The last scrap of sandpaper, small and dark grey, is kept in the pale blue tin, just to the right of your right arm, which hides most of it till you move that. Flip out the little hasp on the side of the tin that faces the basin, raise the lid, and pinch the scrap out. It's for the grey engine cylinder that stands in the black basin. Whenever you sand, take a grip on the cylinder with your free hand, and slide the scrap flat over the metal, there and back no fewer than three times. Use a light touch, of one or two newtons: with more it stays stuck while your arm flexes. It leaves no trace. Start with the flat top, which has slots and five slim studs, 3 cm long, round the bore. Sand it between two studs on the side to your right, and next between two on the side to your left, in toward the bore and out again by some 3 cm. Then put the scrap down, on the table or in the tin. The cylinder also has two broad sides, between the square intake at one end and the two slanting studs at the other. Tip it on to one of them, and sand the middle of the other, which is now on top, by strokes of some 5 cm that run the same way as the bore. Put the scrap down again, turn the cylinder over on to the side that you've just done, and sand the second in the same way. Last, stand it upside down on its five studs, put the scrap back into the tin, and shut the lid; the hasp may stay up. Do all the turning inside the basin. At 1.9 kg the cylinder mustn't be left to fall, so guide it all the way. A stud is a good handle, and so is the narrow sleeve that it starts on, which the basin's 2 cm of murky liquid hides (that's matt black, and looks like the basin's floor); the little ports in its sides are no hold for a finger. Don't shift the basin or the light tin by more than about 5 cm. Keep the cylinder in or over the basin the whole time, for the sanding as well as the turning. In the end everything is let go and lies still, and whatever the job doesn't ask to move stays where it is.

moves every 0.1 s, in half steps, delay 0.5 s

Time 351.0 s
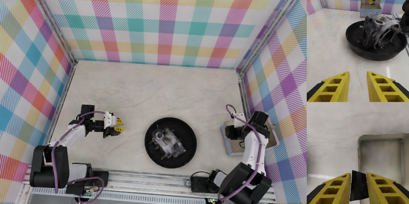C561 R603726327493591541600506502021 L469719333590542512514500401023

R559460554526498479500 L500488508
R559462552526498479500
R561462551526500479500
R557462550526498479500
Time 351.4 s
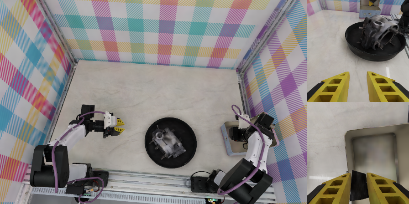C561 R608727326495591541600507496021 L469719333591541512513500401023

R551460553526496479500
R547460554526494479500
R546458556526494479500
R545460554526494477500
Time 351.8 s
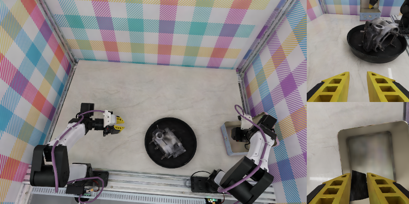C561 R611728325496591540599508493021 L469717335591539512512503401023

R545460554526494477500
R542464549524496479500
R534472540521498482500
R527480532516498487500
